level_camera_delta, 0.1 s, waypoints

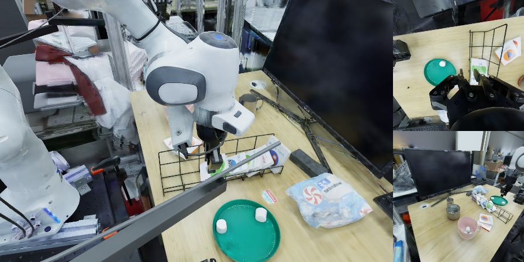R 36 504 439, -1 100 3, -15 -3 99, 37. Camera 667, 0 66 75, 100 0 0

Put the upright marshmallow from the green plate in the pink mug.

R530520430497516498499
